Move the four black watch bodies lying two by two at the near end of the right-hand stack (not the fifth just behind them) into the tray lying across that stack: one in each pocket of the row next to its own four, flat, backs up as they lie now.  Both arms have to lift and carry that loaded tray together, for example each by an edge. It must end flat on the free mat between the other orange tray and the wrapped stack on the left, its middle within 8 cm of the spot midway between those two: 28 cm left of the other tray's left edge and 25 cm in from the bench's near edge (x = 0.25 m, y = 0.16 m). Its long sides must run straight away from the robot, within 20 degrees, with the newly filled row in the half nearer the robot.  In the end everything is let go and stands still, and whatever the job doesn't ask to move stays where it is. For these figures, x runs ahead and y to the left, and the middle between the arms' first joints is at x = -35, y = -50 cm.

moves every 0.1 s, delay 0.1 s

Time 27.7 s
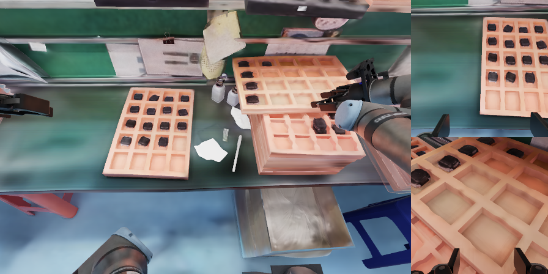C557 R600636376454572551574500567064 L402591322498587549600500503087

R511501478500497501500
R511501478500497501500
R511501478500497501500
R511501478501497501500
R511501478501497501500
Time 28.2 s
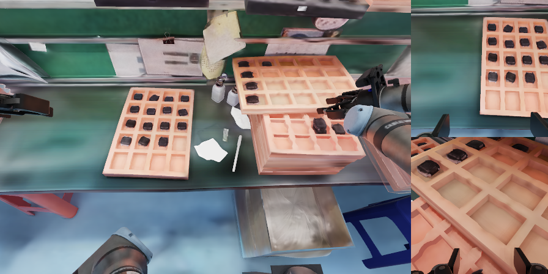C557 R604636369451572550572500570064 L402591322498587549600500503087

R510501479501497501500
R508501484
R507501485
R507501486500498500500
R507501486
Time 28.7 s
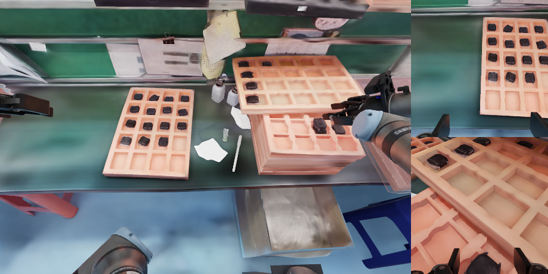C557 R606637363450571549570500571064 L402591322498587549600500503087

R507501486500498500500
R507501487
R506501488501498501500
R506501489
R505500490
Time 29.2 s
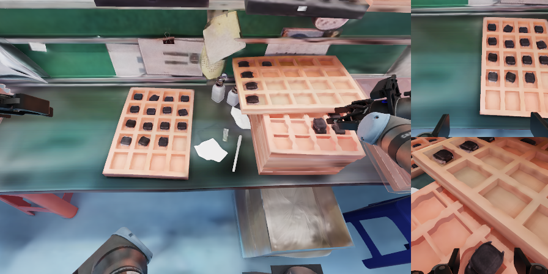C557 R608637359448571548569500573064 L402591322498587549600500503087

R505500491
R504500491500498500500
R504500492
R503501493
R503500494
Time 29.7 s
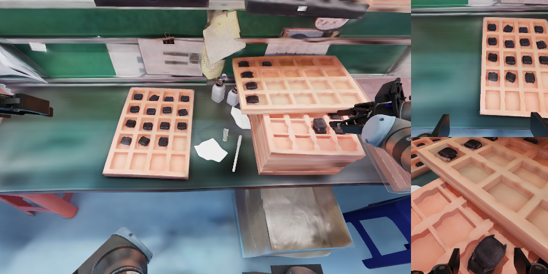C557 R610637356447570548568500574064 L402591322498587549600500503087

R503500495
R502500495
R502500496
R502500496
R502500496
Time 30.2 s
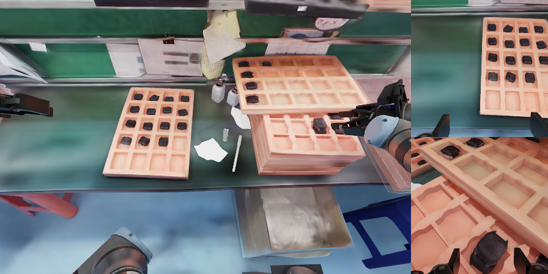C557 R610637355447570548567500574064 L402591322498587549600500503087

R502500497500499501500
R502500497
R502500497
R502500497
R502500497
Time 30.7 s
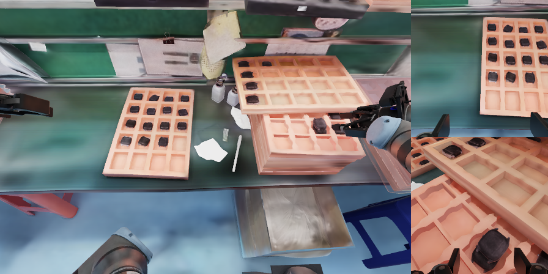C557 R611637354446570547567501575064 L402591322498587549600500503087

R502500497
R502500497
R502500498
hold
hold
